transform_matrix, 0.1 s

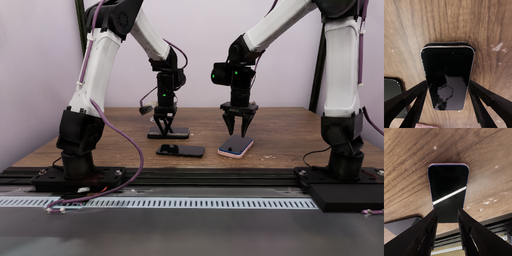R 216 -98 55, 0 2 -100, -49 -87 -1, 33. L 330 142 30, 1 2 -100, 100 -5 1, 71. Camera -477 36 303, 95 1 -32, 1 -100 0
right matrix: 0.873 -0.487 0.002 0.216 -0.487 -0.873 0.016 -0.098 -0.007 -0.015 -1.000 0.055; gripper: 0.033
left matrix: 0.048 0.999 0.012 0.330 0.999 -0.048 0.019 0.142 0.019 0.011 -1.000 0.030; gripper: 0.071

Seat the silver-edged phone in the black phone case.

right matrix: 0.874 -0.486 0.000 0.216 -0.486 -0.874 0.016 -0.098 -0.008 -0.014 -1.000 0.055; gripper: 0.032
left matrix: 0.041 0.999 0.012 0.332 0.999 -0.041 0.018 0.142 0.019 0.011 -1.000 0.030; gripper: 0.084
